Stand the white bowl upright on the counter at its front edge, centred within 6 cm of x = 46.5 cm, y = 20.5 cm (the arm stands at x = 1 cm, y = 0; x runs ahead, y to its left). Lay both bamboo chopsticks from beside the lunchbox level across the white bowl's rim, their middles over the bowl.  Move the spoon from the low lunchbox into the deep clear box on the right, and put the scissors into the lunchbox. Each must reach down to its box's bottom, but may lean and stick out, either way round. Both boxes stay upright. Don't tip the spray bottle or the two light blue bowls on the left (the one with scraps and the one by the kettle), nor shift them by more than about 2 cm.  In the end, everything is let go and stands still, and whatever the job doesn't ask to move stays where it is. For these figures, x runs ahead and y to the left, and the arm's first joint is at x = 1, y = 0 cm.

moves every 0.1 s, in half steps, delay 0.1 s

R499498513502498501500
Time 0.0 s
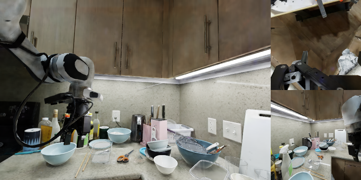C496 R443547360503597476420517558088e413441267

R497498528502496501500
R494494569508490502500
R488492605510484503500
R485488638513478505500
R483488660513476505500
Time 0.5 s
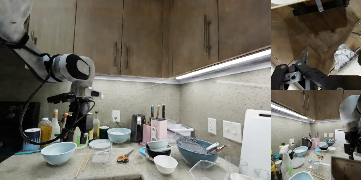C496 R443545371504598481417514554088e415439273

R482490671514474508500
R481492675514474508500
R483492676514474508500
R484492679514474508500
R485492668513474505500
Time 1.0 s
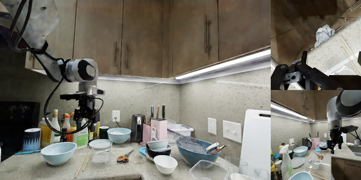C496 R439542400502600492410505543088e422437291

R486494655511476504500
R491496628510480503500
R494496604508482502500
R500496574506486501500
R500496554504488500500
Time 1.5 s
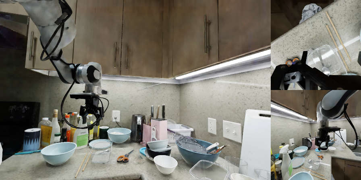C496 R437541421499600499406500534088e427438306

R502498536503492499500
R503498523502492497500
R502500515502494497500
R501500510502494497500
R502500508
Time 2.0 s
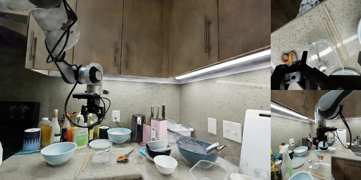C496 R437541425499600499405499532088e428439310

R504500509
R503500507
R501500505
hold
hold
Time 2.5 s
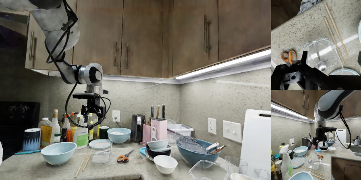C496 R437541426500600500405500530088e428439311

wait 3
R503510507500500500495
R508518514500500500495
R516554535506492494479
R525586552512484488483
R530618567517476482466
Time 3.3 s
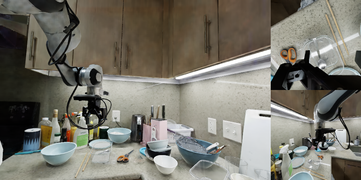C496 R439545430503600504404502527070e429441315

R531642572520472479477
R529644569520470479465
R527638563520472482471
R523610547514484488481
R521586536509494493491
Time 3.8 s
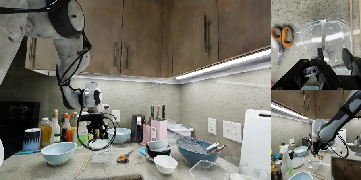C496 R444571444514597518401513507031e434447329

R515554521
R513532517503506499500
R509512512503508499500
R508504507501508498500
R507498504501508498500
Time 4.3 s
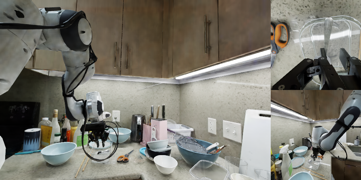C496 R446579447514597520401513505031e436452336

R506498501500508500500
R508498498500508500500
R507500497500508500500
R507500497500506500500
R502500497
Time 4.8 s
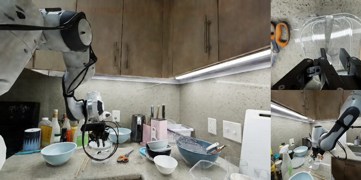C496 R446579447514597520401513507031e436452336

hold
hold
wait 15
R503510502
R505520508
R508546521
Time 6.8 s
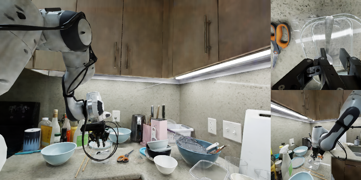C496 R447579447515597520401514508031e436453337

R512570535
R510576546
R508574556
R505558554
R502544550506502501500
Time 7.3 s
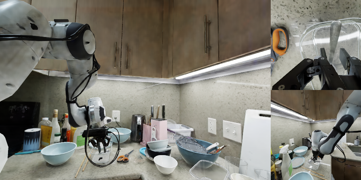C496 R449590449515597517401514507031e437457343

R501530545506502501500
R500522539506502501500
R499514532506502501500
R500512528506502501500
R499508525506502501500
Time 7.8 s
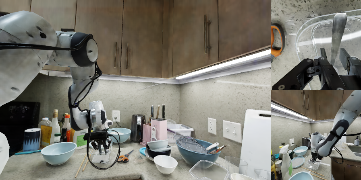C496 R449593452515597517401514507031e438461347

R500508523506500501500
R498506522506500501500
R498508522506500501500
R498508520
R499506513
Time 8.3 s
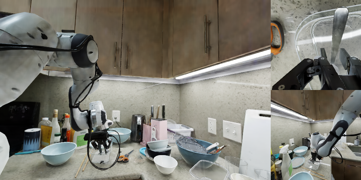C496 R449594454515597519401514508031e438462347

R499504509
hold
hold
hold
R499498497
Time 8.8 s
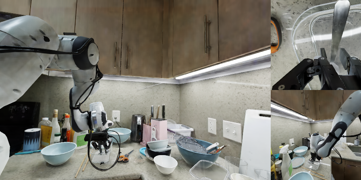C496 R449594455515597520401514508031e438463348

R500498496
R500498496
R500498496
R500498496
R500498496
R500498496
R500498496
R500498496
R500498496
R500498496
R500498496
R499498497
R499498497500500500469
R499498497500500500469
R499498497500500500472
R499498497500500500482
R499498497500500500490
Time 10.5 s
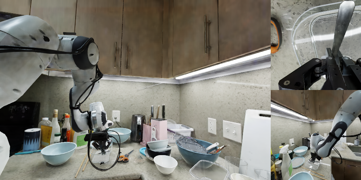C496 R449594455515597520401514508009e438463348

R500498500500500500491
R500498500500500500491
hold
R499482497
R500466496
R499426490
